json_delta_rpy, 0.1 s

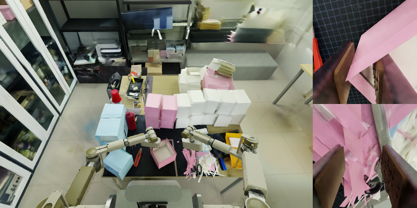R 467 -310 54, -26 -19 -95, -33 -91 27, 34. L 503 36 82, 0 0 -100, -15 -99 0, 16. Camera -59 -9 1301, 65 0 -76, 0 -100 0

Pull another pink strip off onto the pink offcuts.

{"right": {"position": {"x": 3.5, "y": 11.5, "z": 21.2}, "rotation": {"roll": 0.6, "pitch": -1.1, "yaw": -2.5}, "grip": 0.40}, "left": {"grip": 0.15}}
